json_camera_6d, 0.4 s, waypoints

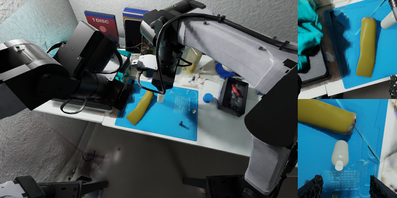R 49 -57 521, -4 45 89, 24 -86 45, 52. L -100 -27 438, 21 3 98, 89 42 -20, 94. Camera 549, 2 -47 -88
{"right": {"position": [0.049, -0.057, 0.521], "rotation": [-0.970, -0.230, 0.074, 0.238, -0.862, 0.448], "gripper": 0.052}, "left": {"position": [-0.100, -0.027, 0.438], "rotation": [0.416, -0.908, -0.058, 0.885, 0.418, -0.203], "gripper": 0.094}}

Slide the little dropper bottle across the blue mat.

{"right": {"position": [0.051, -0.044, 0.532], "rotation": [-0.973, -0.208, 0.098, 0.230, -0.856, 0.462], "gripper": 0.051}, "left": {"position": [-0.100, -0.027, 0.438], "rotation": [0.416, -0.908, -0.058, 0.885, 0.418, -0.203], "gripper": 0.094}}
